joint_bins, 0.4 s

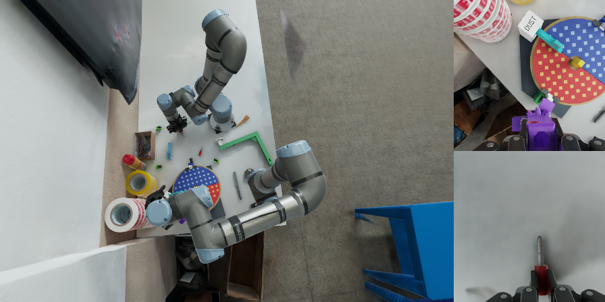R joints -80 -76 -154 -39 99 -90, 262 -352 17, -2 16 -99, 99 16 0, 13. L joints -93 -79 -91 -101 90 57, 392 147 391, -1 -1 -100, -87 -49 1, 27. Camera 219 244 1429, -11 -24 -96, -91 42 0

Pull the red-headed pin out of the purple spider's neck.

128 131 128 125 128 128 78 128 128 128 128 128 128 0
